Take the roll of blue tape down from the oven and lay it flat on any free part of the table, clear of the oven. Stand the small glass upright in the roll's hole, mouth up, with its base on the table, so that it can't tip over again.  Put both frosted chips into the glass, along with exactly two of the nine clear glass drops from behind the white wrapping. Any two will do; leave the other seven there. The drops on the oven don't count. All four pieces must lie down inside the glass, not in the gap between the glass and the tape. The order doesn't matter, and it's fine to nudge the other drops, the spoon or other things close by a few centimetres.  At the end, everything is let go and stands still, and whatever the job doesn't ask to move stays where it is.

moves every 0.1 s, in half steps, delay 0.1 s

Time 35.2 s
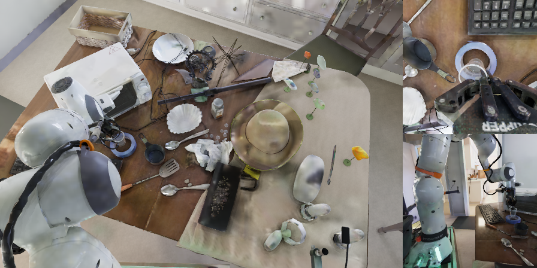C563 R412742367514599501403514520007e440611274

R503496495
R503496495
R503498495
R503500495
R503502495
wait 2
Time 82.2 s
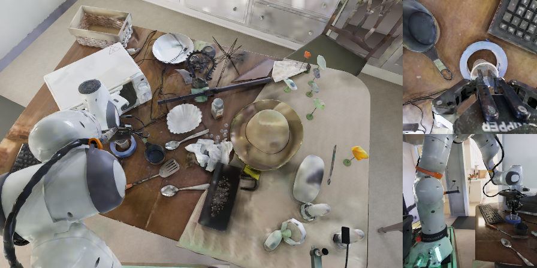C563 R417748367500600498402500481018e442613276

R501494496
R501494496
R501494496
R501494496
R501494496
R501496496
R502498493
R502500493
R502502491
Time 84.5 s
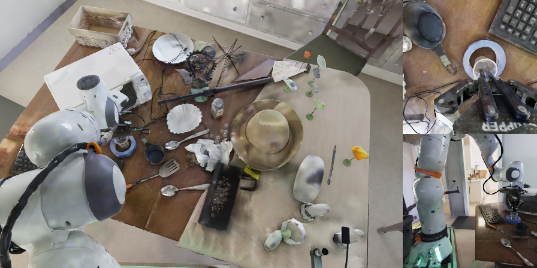C563 R420741368500600499402500479011e443610273

R569472504498486499500
R572488505498484499500
R574500507498482499500
R585504508498478499500
R575504509498482501500
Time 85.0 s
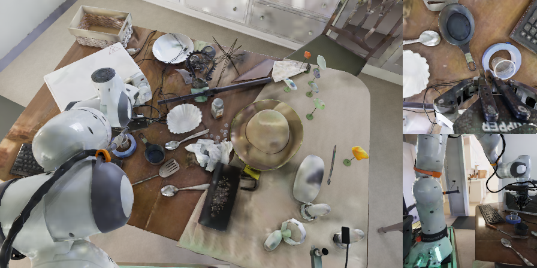C563 R435736370501600500406501467011e448608270

R578504512498482501511
R578504514498480501511
R585504516500478500509
R571504516500482500500
R574506521500482500500
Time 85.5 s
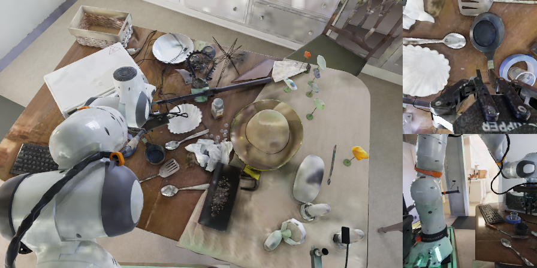C563 R449736371501600500410501456023e451608271

R577506525500480500500
R587506530500478500500
R573506532500482500500
R578510535500482500500
R580512536500480500500
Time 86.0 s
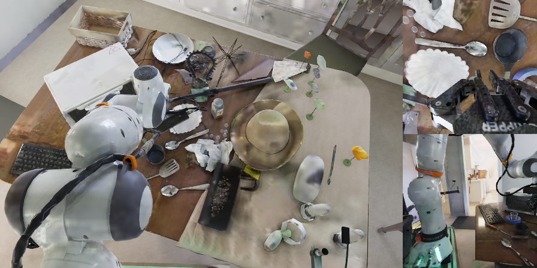C563 R464735372501600500416501446023e455608271

R589514538500478500500
R574516536498484501500
R578516537498482501508
R581516538498480501508
R591514537498478501505
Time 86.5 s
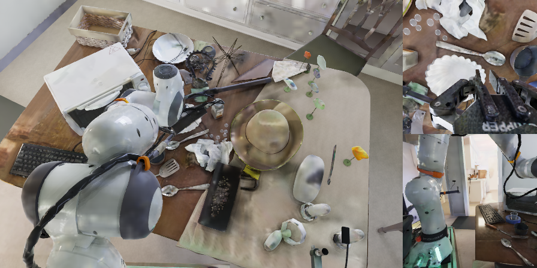C563 R478735375501600502423502436028e459610273

R577514533498484501500
R580514534498482501500
R582514534496480501500
R591514535496478501500
R577514533496484501500
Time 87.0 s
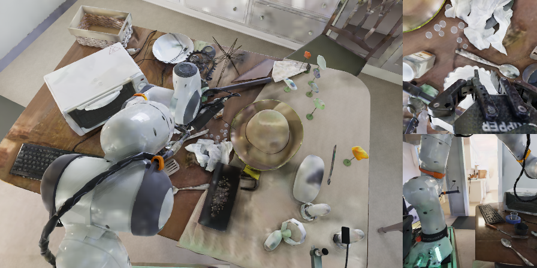C563 R495735378501600502433503426030e464613276

R582520534499482502500
R584526535499478502500
R591530537499476502500
R575530533496480501500
R570546535497486503500
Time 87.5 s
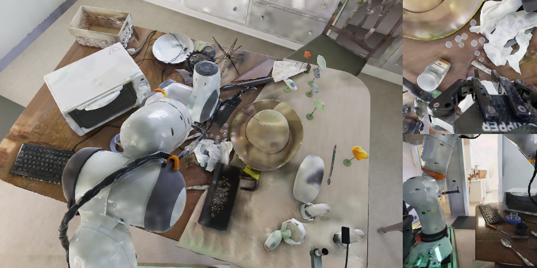C563 R509737380502600503442503418030e469616280

R563560535497488503500
R559568534499490502500
R548562531499494502500
R535560530
R527556530
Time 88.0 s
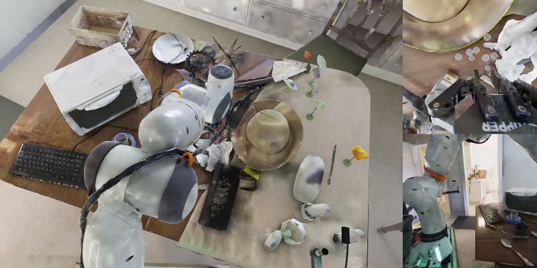C563 R519744381501600501448502414030e474622285

R521552530
R518550528
R518546528
R518542526
R518538526
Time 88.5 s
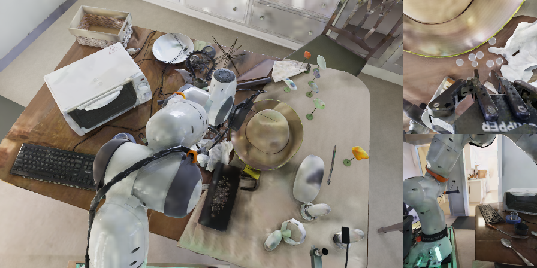C563 R521750382501600500449501414030e476626288

R515536525
R515536525
R515534525
R513528524
R511524524
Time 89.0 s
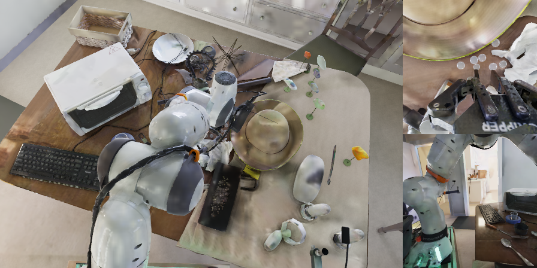C563 R522754382501600500449501414030e477629289

R510520522
R510518522
R510518522
R509518518
R508516512
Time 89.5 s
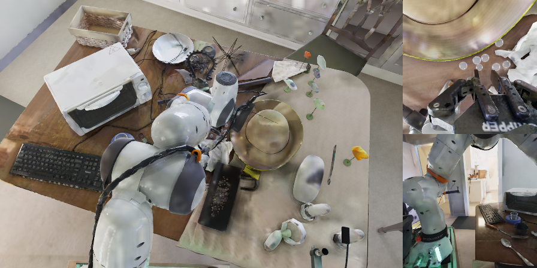C563 R523755384501600501448502414030e478630290

R504510507
R499502504
R499496502
R498494499
R499494496
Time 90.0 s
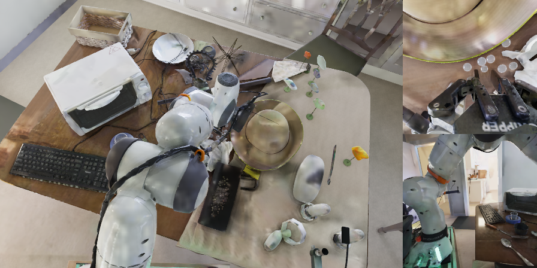C563 R524757386500600502448502414030e479632291

R498496494
R498496494
R498496494
R498496494
R498496494
R498496494
R498496494
R498496494
R498498494
R498498492
R498498492
R498500492
R498500494
R499500496
hold
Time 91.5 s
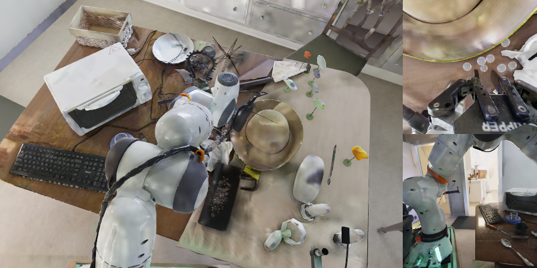C563 R523757386500600502448502414030e479632291

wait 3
R498508501
R498514501
R500518500498500501500
R501522504
R504524505
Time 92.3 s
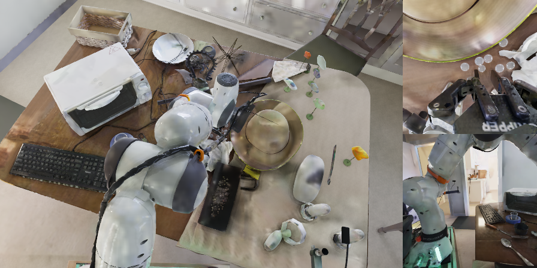C563 R523757385500600501449501414030e479632291

R504526507
R504526507
R505526509
R505522511
R508518512
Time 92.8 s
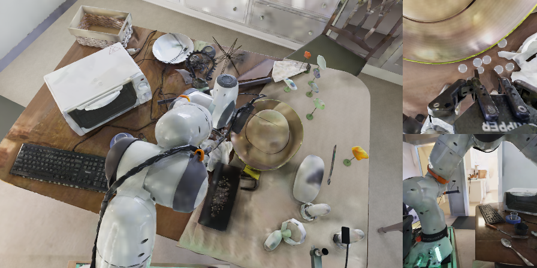C563 R522759384500600500449500414030e479632291

R508516512
R508514514
R508514514
R509510516
R506508515
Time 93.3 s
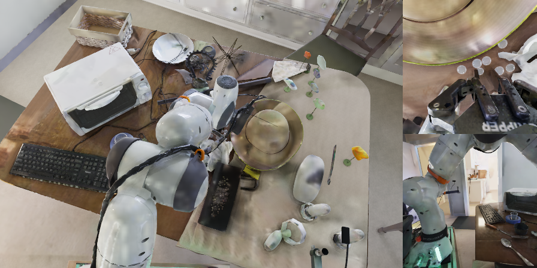C563 R522760384500600500449500414030e479633292

R505504511
R504500507
R501498504
hold
hold
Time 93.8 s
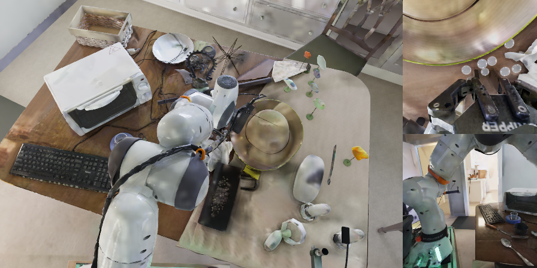C563 R523761386500600501449501414030e480635293

hold
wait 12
R499500496498500501470
R499500496498500501470
R499500496498500501474
R499500496498500501483
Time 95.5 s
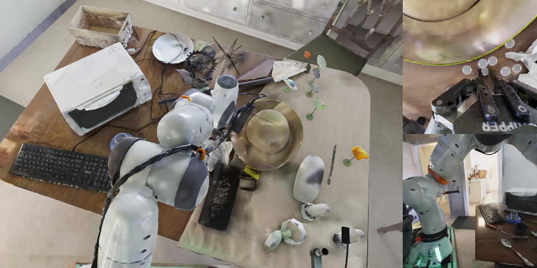C563 R523761386500600501449501414016e480635293

R499500496498500501486
R499500496498500501486
R499500496498500501486
hold
hold
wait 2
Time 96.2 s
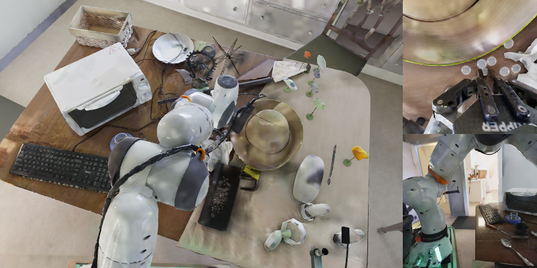C563 R523761385500600501449501414015e480635293

hold
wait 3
R498468501
R498438501
R490396501
R482362501
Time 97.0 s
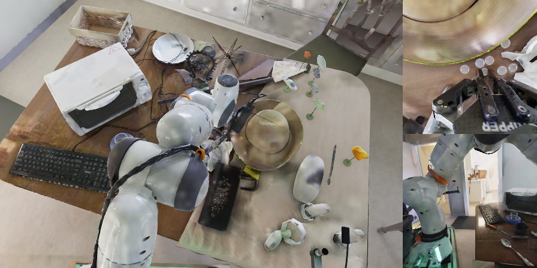C563 R523758385500600499449499414015e479633292

R453372496
R428398488
R412432481
R401466473
R398484470
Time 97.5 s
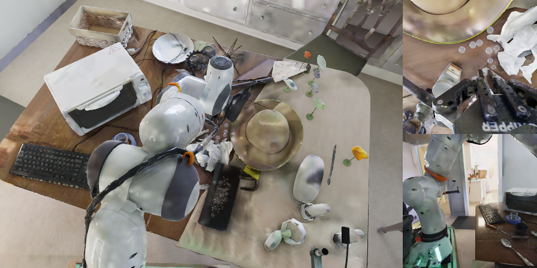C563 R512739385499600500449499414015e473622285

R401490471
R430492480
R433490483505500496490
R430490486508500498490
R417490485508500498490
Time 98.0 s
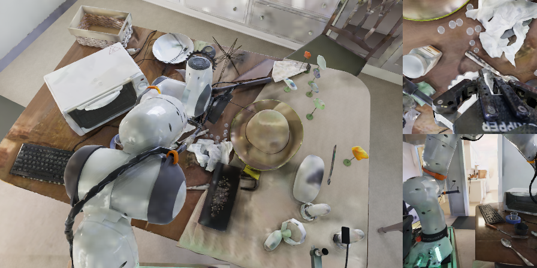C563 R498739381499600497449496414015e468617282

R435490491508500498490
R431488490507500496490
R428488488509500495490
R416488488510500497490
R435488491508500498490
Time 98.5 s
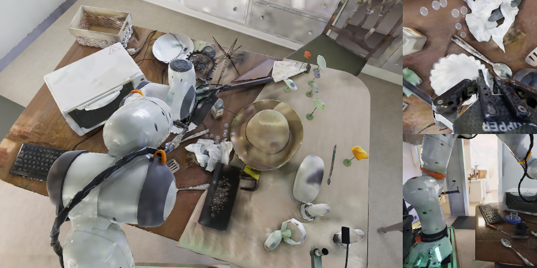C563 R482738378499600497449496414015e463614279

R431488490508500498490
R429488490508500498490
R418488489510502497490
R436490493510500497490
R431488492510500497490
